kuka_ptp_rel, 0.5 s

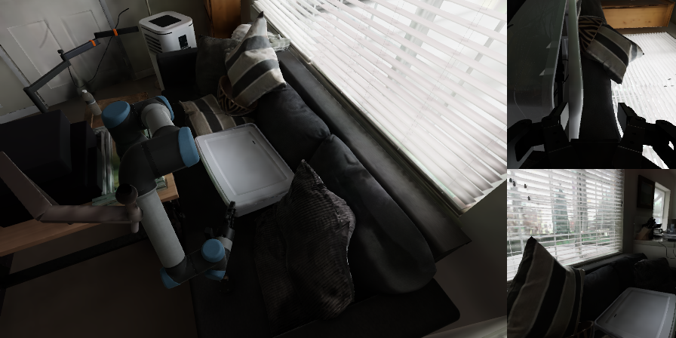R joints -264 -17 75 -56 -50 91, 334 -389 216, 55 83 3, 3 -5 100, 57. Camera 202 -972 1180, 24 60 -76, 92 -38 -1

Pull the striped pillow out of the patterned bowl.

PTP_REL {A1 -0.37, A2 -0.54, A3 -1.15, A4 1.45, A5 -0.79, A6 0.11}
GRIP(85.0)
